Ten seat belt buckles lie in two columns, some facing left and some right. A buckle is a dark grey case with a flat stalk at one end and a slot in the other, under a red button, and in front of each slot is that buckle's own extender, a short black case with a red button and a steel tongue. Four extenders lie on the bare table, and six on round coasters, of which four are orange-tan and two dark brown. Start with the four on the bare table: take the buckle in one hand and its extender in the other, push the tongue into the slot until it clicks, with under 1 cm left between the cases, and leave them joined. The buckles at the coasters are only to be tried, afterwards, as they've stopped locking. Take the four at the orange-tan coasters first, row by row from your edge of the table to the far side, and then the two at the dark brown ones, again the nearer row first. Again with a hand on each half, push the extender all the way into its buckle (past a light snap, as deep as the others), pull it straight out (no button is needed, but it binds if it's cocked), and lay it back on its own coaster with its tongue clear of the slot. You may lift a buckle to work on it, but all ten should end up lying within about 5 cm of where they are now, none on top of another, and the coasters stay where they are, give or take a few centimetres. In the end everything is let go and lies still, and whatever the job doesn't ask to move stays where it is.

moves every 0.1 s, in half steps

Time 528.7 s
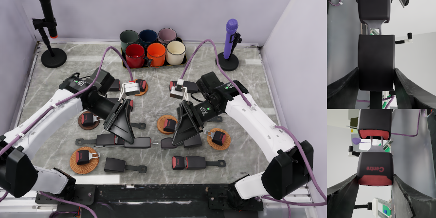C561 R514667317411514457499595532050 L488667315587514453497406467049

R491510512510502497490 L514512515509500505490
R495510509508502497490 L510512513508498507490
R496510508506502495490 L509512511506498505490
R499510506506502495490 L507512509505498506490
R499510506505502494490 L506512508505500506490
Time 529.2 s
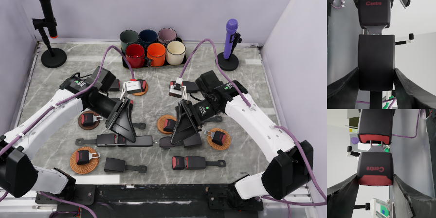C561 R513667317411514457498594533050 L490667317588514454497406466049

R499510506505502494490 L505514506503500508490
R499508506505502496490 L504512505505500506490
R501506504 L504510505504500505490
R500504503 L502504503
hold
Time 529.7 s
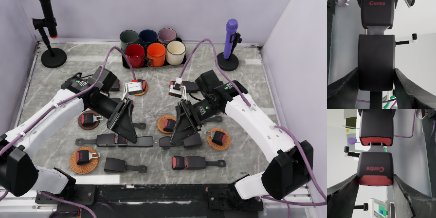C561 R513669318411516458500594535050 L490669317587517454500406465049

hold
hold
hold
hold
hold
